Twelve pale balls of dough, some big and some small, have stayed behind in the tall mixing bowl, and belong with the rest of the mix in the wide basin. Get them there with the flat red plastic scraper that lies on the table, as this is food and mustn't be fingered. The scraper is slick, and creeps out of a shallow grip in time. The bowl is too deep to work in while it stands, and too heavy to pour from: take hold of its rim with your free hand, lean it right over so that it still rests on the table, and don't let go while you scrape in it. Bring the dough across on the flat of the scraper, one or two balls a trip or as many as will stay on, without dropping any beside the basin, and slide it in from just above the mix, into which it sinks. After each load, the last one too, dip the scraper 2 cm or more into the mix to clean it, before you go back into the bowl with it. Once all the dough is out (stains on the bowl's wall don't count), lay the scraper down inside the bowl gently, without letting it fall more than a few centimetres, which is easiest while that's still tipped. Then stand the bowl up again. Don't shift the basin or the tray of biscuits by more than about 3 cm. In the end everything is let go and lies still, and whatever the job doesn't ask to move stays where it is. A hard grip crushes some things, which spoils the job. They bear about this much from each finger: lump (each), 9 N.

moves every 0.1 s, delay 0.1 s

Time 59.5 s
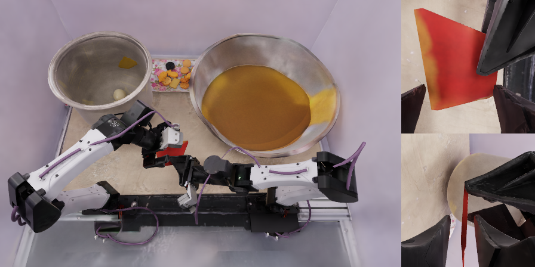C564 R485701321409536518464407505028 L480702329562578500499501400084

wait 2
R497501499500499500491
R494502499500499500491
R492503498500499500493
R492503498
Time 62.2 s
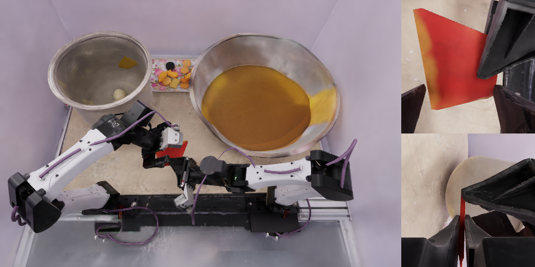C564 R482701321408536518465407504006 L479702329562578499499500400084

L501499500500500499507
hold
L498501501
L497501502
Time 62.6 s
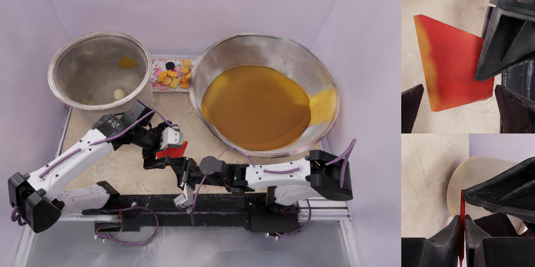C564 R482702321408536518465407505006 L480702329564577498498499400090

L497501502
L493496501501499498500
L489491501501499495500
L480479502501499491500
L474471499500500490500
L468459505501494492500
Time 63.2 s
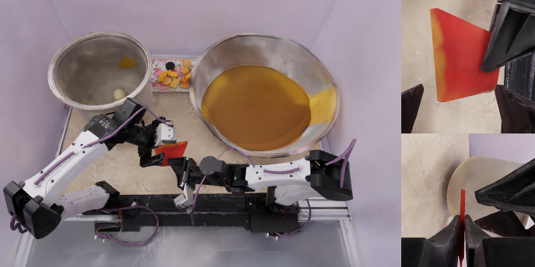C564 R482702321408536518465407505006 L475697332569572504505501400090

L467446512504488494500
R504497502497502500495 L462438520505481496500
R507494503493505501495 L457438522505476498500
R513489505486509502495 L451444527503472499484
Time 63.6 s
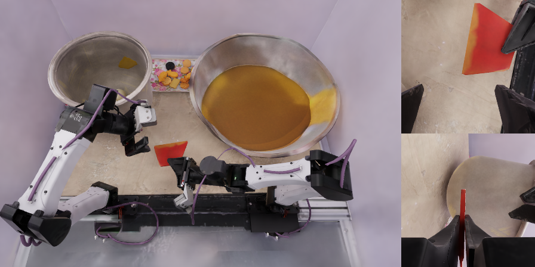C564 R482701320408536518465407506006 L465681339571567522523507403090

R517485506480512502495 L449451530501470500484
R522482509474516503495 L444465537497468500489
R525478512469519504495 L441475542495467499500
R527476514467522506495 L437488547493467499500
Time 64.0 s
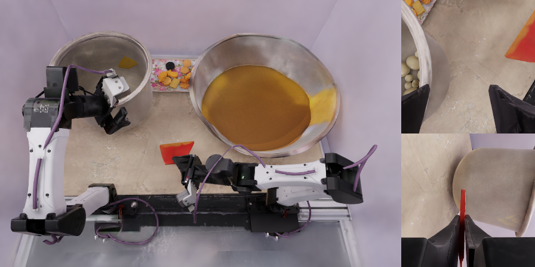C564 R488695321409535521471408526006 L446662353558562553558514420074

R529477514465523506495 L434494550493467498500
R530481512464523506495 L432497551495468498500
R530482512464523506495 L430495553498469498500
R531482511464523507495 L428495555501470498500
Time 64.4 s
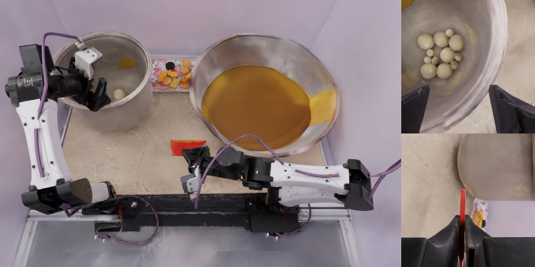C564 R495686325410533529488419557006 L427662369541565564581506442074

R531482510464524508495 L426496557502470498500
R532481509465524510495 L425498557503471498500
R532481508466524511495 L423497558504471498500
R530483507468523511495 L425497555506472498500
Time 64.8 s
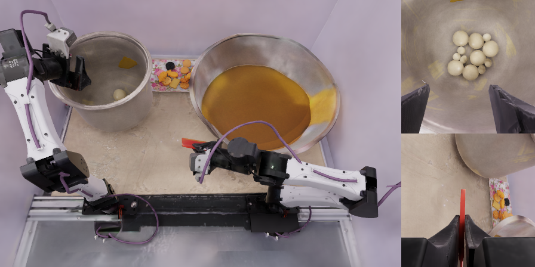C564 R504678328414534538511439579005 L406663386525564572594502467074

R527483507470521510495 L426497552507473498500
R522487505475518508495 L438497542507477499500
R518490504479515507495 L447494535507481500500
R512495501486510504495 L465493523506487501500
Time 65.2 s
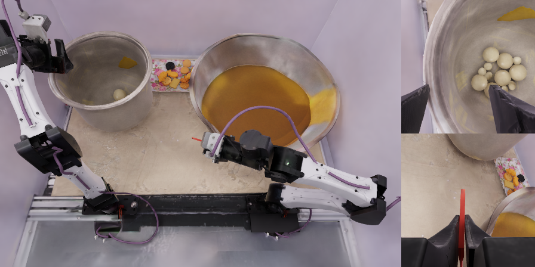C564 R510673330417534544529458586005 L390665398512562578599499486074

R508497502491507502495 L477491514505491502500
R504496502494505501495 L486492508503494503500
R503494503496504501495 L489493505502496503500
R502493503497503502495 L489494504502496503500
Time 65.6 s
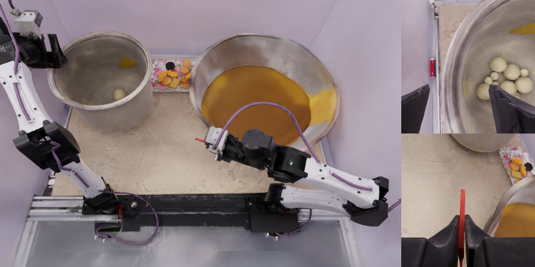C564 R512674329419537545534466588005 L385664402507559580600498493074

R502493504498503501495 L490495504502497503500
R501494503 L491497504501497502500
R500497501 L493498503
L495500502
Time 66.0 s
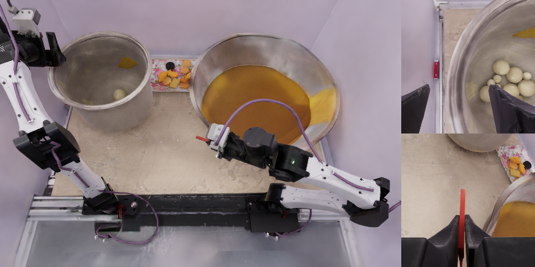C564 R512671330419536547536468588005 L383662403503558581600500496074

R500502500 L498502500
hold
hold
hold
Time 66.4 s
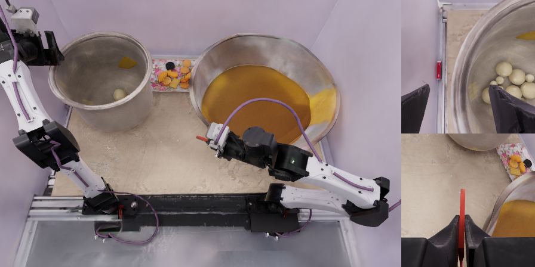C564 R512672330420537547537468588005 L382662403502558581600501496074

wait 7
L500508501
L499513503
L498522505
L499520506
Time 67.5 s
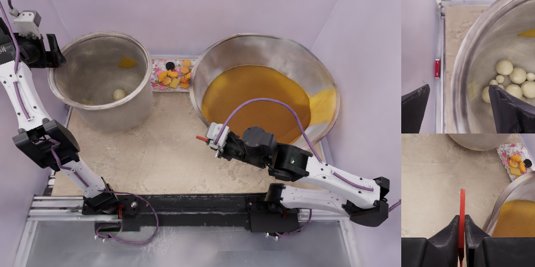C564 R512672330420537547537468588005 L382669404504560580600499496074

L499511505503501502500
L500502505505501503500
L501495505506501504500
L502496504506501504500
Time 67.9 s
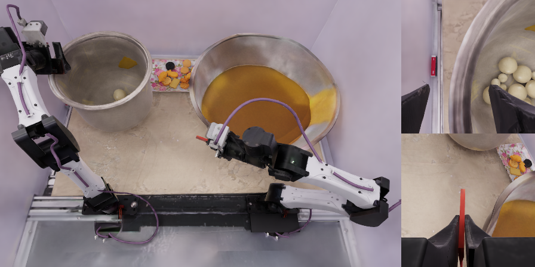C564 R512672330420537547537468588005 L381677405504562579600498497074

L503495503505501503500
L503494502504501503500
L504498502503501502500
L504501502
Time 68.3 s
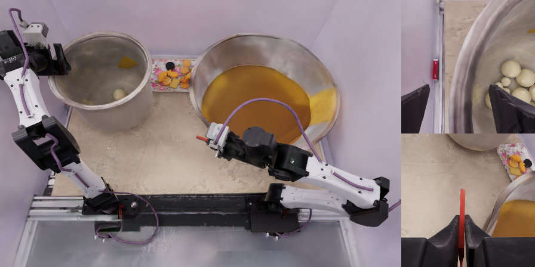C564 R512672330420537547537468588005 L381678406503559581600500497074

L504503501
L504501500500501501482
L505499500499501500482
L505499499498501500460
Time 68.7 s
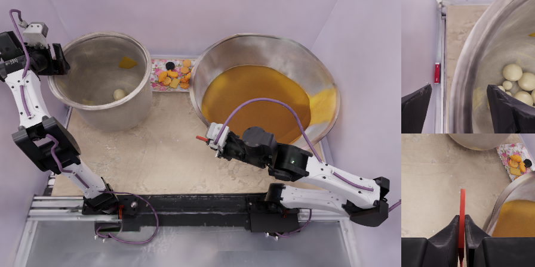C564 R512672330420537547537468588005 L381677407503557582600501497057

L504500498498501500460
L503500498498501500460
L501499498498500501473
L500500499498500502474
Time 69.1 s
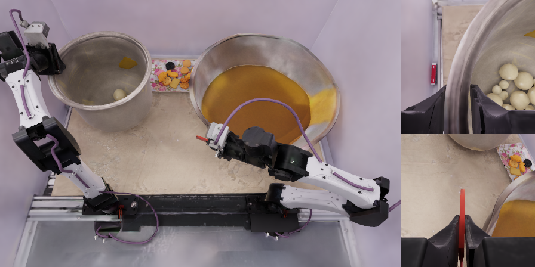C564 R512672330420537547537468588005 L382677407505557582600499495026

L500500499498499502474
L500499499498500502474
hold
L498500499
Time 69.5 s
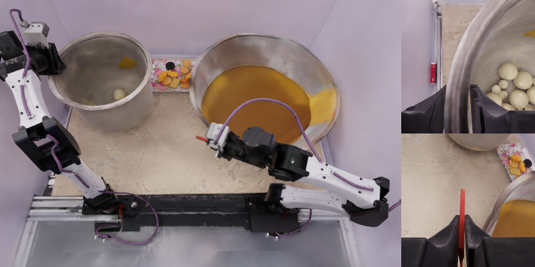C564 R512672330420537547537468588005 L382677406505558582600498495026

L498500500
L498500502
L498500502
L498500502
L498500502
L498500502
L498500502
L498500501
L498500501
L498500501
L498500501
L502497502
L506494502500502504490
L511488505500504507490
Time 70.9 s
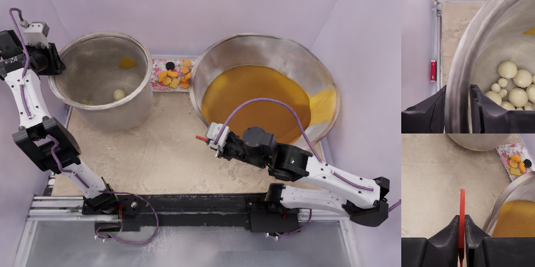C564 R512672330420537547537468588005 L383677406504559581600499495026

L515482507501506510490
L520477510501508513490
L522472511502510515490
L525471512503512516490
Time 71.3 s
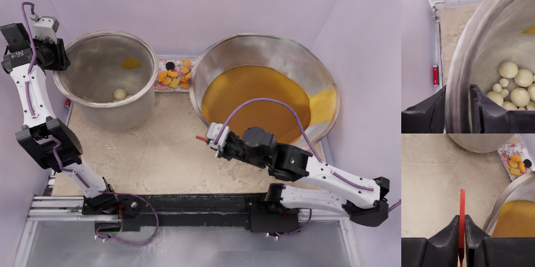C564 R512672330420537547537468588005 L390672410505559580599510487026

L526470511504514518490
L527472509505515518490
L527473509506516519490
L526474507508517518490
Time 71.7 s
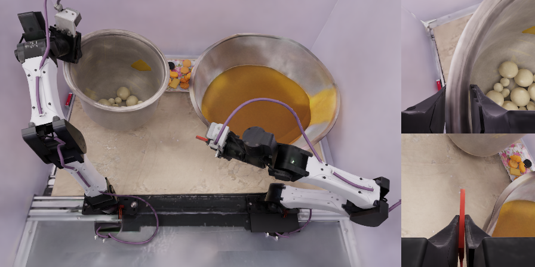C564 R512672330420537547537468588005 L401667414510559580593523472026

L527474506509518518490
L527474504510519517490
L531473501511520517490
L536471497513522517490
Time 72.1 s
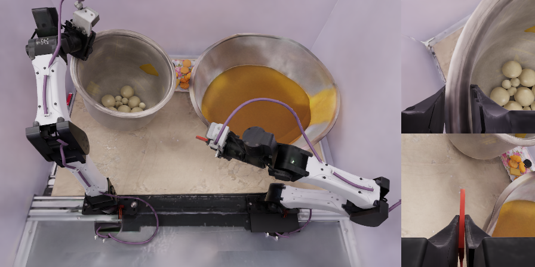C564 R512672330420537547537468588005 L411664416516557580583536458027

L540471493514524517490
L539473488515523516490
L534476486514521514490
L523479487513516510490
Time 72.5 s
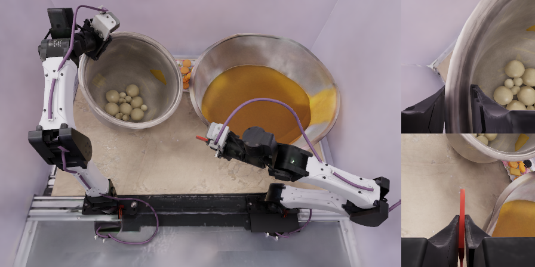C564 R512672330420537547537468588005 L425660415527554580566550444027

L517482488512513508490
L512483489512511507490
L512484489511510506490
L512485490511510506490
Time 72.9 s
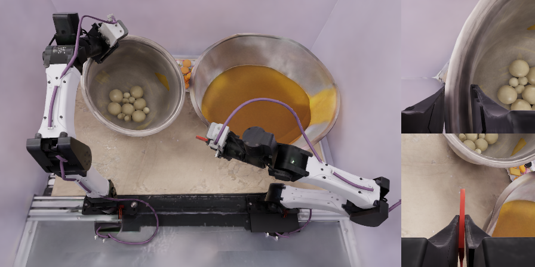C564 R512672330420537547537468588005 L431658411533551580556558441028

L511486492510509506490
L509487492509509505490
L508488493508508504490
L508489493508508504490
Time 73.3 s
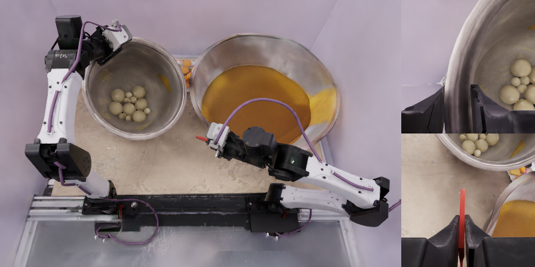C564 R512672330420537547537468588005 L434657410536549580551561439028

L508489492508507504490
L506490493508506503490
L503491495507505503490
L501491497506504502490
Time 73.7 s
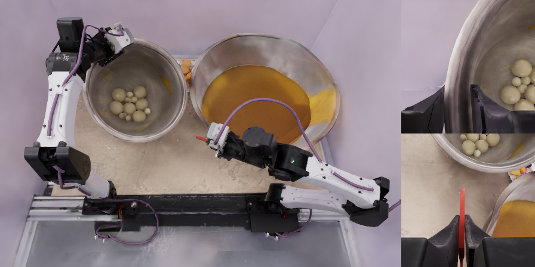C564 R512672330420537547537468588005 L436657408537548580548563439028

L501492498506504502490
L500492498506504502490
L500492498505504502490
L500492499505503501490
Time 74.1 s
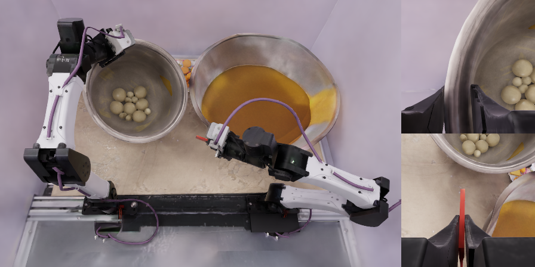C564 R512672330420537547537468588005 L437656407539547579546565439028

L499493500504502501490
L497493501503500500490
L496494502
L496494502
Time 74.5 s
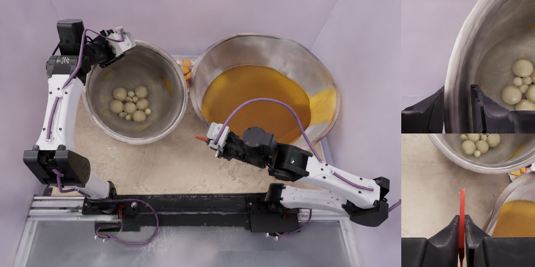C564 R512672330420537547537468588005 L438656407541546579544566439028

L496494502
L497494502
L497494502
L497494502
L497494502
L497494502
R499501499499501501495 L504492496503502502490
R497502497498502502495 L511490491503506503490
R495503495497505504495 L522490482507510506490
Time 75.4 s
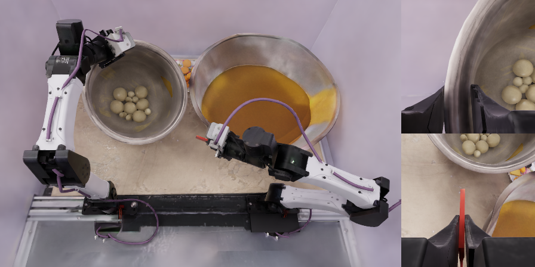C564 R512671330420536547537468587005 L437656407541546579544566439028

R492505493495507505495 L532490473511515508490
R491508492493510506495 L540490464514519511490
R491512494491512506495 L543491460515521512490
R494513497492512505495 L535494470512517509490
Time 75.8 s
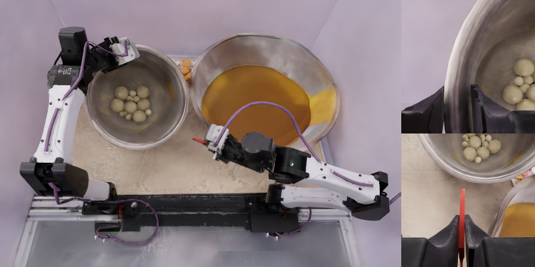C564 R509670327419532549542473587005 L445654398547541578531575442028

R494514497492513506495 L531496469512516508490
R494514496492514507495 L530497468513514508490
R495514495492512506495 L527497472512512507490
R495512495492513507495 L527498469513512507490
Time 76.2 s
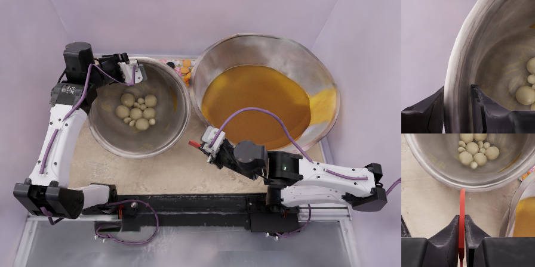C564 R506672324422531554550481584005 L452654388555536576518583448028

R494512495493514508495 L525500468513510506490
R495513495494512506495 L521501472512508505490
R495515494494513506495 L520503468512508506490
R496514495493514508495 L520504467512507506490
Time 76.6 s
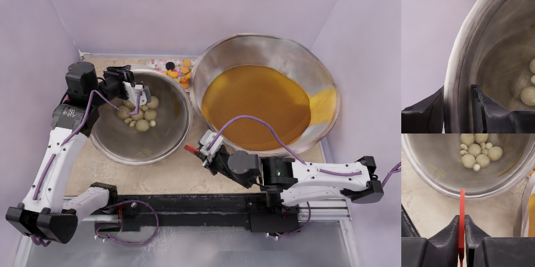C564 R503673322425529559558488580005 L457653378559530575509590457029

R497513495494513507495 L517505473510506504490
R497515494494513507495 L516507470511504504490
R498514494495514508495 L516508469511503504490
R499514495496512507495 L514508475510502503490
